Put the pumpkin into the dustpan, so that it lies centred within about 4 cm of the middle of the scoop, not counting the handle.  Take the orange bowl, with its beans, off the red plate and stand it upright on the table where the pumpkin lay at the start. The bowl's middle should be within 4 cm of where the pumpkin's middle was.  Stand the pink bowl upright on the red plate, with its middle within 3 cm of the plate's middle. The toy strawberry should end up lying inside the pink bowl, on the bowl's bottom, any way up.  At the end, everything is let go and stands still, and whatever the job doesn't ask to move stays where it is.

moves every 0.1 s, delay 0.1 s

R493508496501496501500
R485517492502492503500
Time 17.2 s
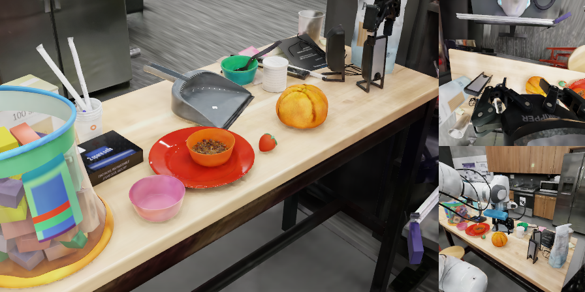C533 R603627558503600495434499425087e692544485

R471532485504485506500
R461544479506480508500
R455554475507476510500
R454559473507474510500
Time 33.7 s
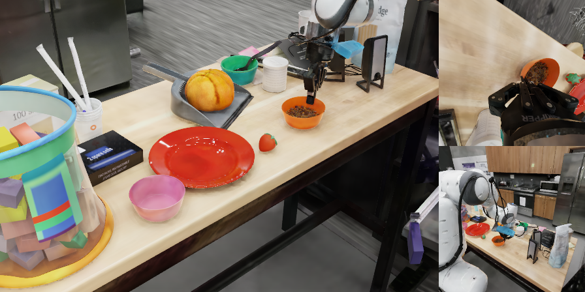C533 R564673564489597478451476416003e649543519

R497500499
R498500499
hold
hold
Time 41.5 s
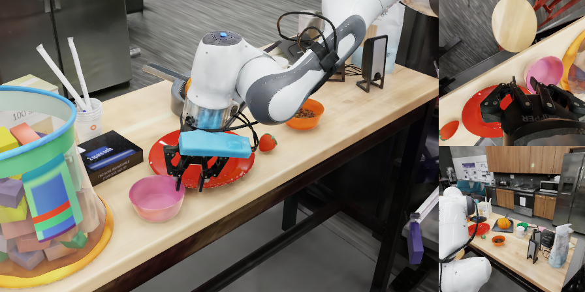C533 R482673465479598496404479481045e605572498

R487509496499500503460
R489505496499500503460
R490503497499500503460
R491502497499500503467
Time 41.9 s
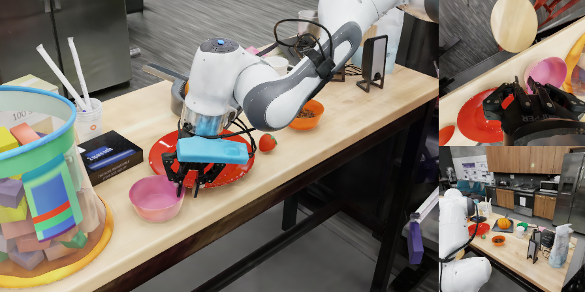C533 R481675464479598496404479481022e603574498

R491503498499500503477
R491503498499500503487
R494505499499500502494
R496507499500500501495
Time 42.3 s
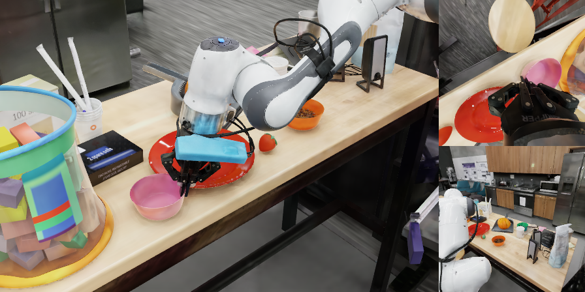C533 R480674464477597496405476481004e603574497

R499507500500500500495
R500507500500500499495
R501507500
R502506500
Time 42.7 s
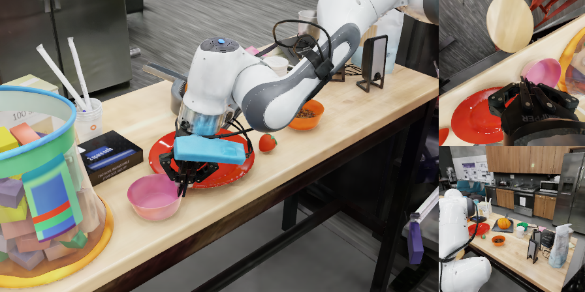C533 R478674464476597495405475481004e603575497

R503506500
R503506500
R503496500
R503486500
R505465506
R506445512
R507447511
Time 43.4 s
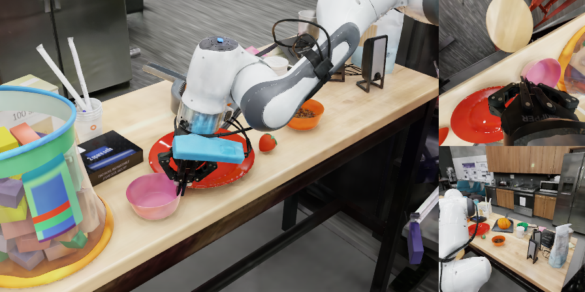C533 R477671464475597496405475482004e603574498

R510457509
R512472504
R512484501499499498495
R512488500498499498495
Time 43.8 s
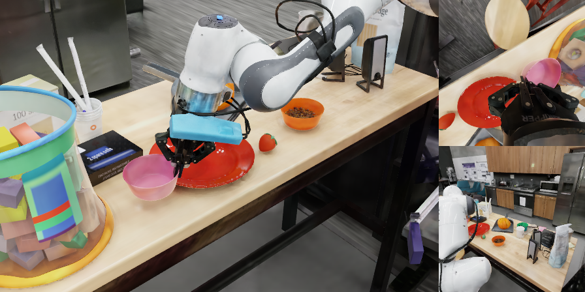C533 R477664467474597497405474482004e605572498

R512488500498499498495
R512488500498499498496
R510490500
R508493500
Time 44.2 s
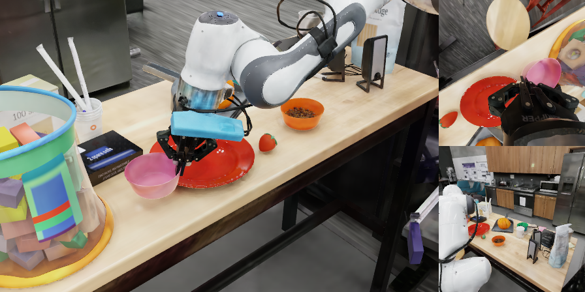C533 R478661467476597496405475483004e606570498

R504497500
R502501499
R499503499
R498503499
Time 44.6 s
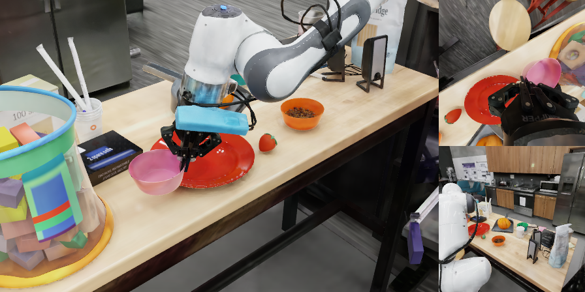C533 R480660467477597496405476482004e608568499

R497501499
R496500499
R496500499
R496500499
R496500499
R496500499
R496500499
R501500513500494500495
R505499526500488500496
R514499547500480500496
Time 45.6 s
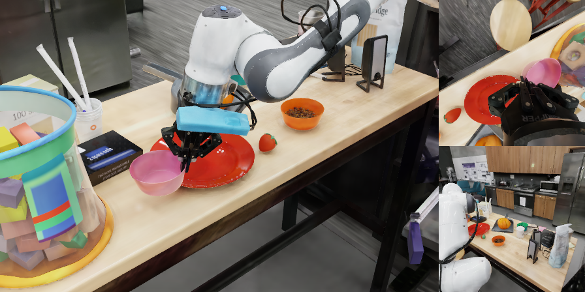C533 R480660469477597495406476477004e608568501

R523498563500474500495
R531497573500470501496
R536495575500468501495
R539495573501467501496
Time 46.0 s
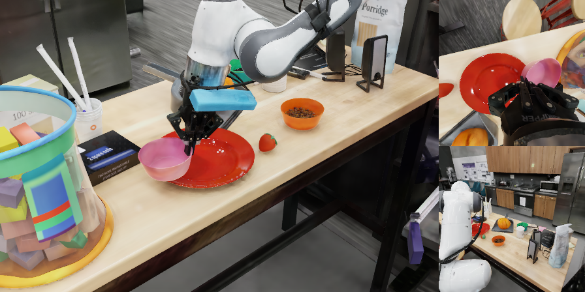C533 R484660490480597487416476452004e611565511

R540495570501466501496
R537507558501470500496
R535519549501473499495
R527531529501482498496
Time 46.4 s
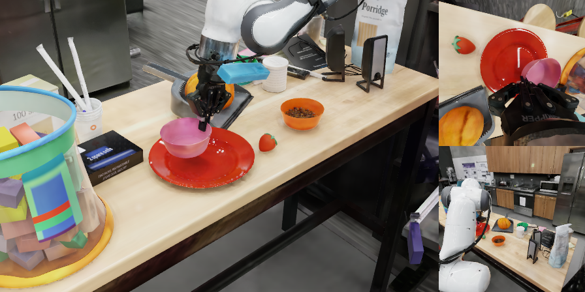C533 R491661509482597482433474431004e616562520

R520537513501489498495
R511534500500495499495
R505528495
R502518497
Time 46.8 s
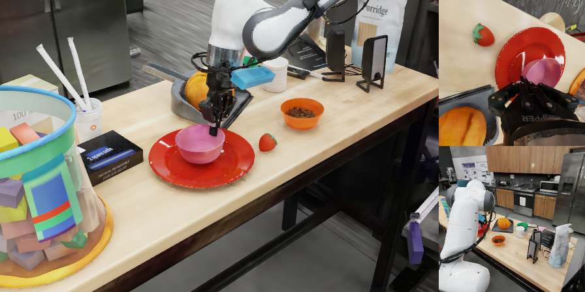C533 R496671515486597480441476423004e616563523

R501510499
R500504500
R501502500
R501502500
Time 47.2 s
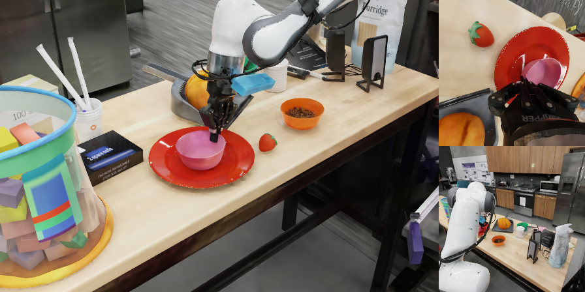C533 R496673515486597479441475423004e615564524

R501502500
R502502500
R502501500
R502501500
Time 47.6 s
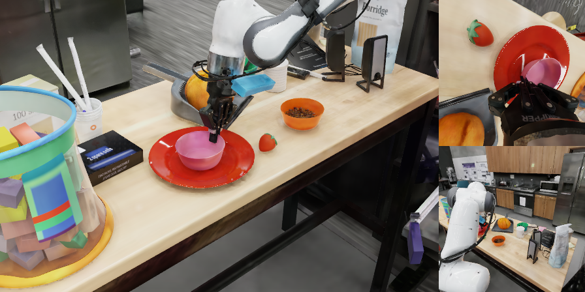C533 R496673515485597480441475423004e615564524

R503501500
R503501500
R503501500
R503501501
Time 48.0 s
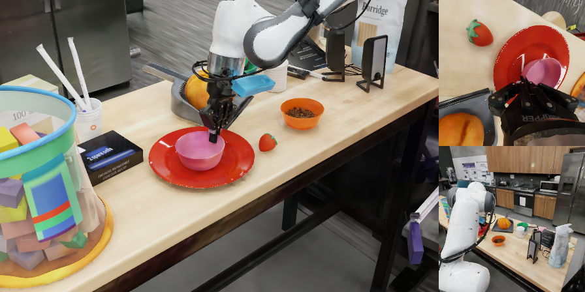C533 R496673514485597480442475423004e615564524

R502500501
R502501501
R502501502
R502501502
R502501502501500499535
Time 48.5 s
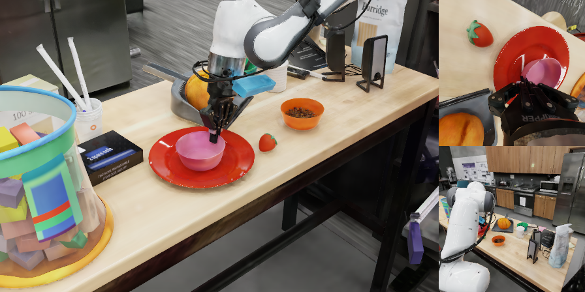C533 R496673514485597480442475423004e615563523

R501501502501500499535
R501500501501500499534
R498497501500500500525
R497496500500500500516
